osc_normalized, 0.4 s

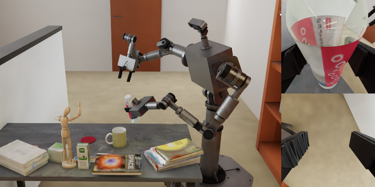R 356 -454 202, 27 1 -96, 57 -81 15, 72. L 453 -11 161, 34 -88 -32, -83 -45 34, 54. Camera 997 1678 894, -32 -88 -34, -94 34 0

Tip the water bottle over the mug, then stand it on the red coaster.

[0.000, 0.000, 0.000, 0.000, 0.000, 0.000, -0.99, 0.117, 0.148, -0.014, -0.222, 0.520, 0.246, -0.20]
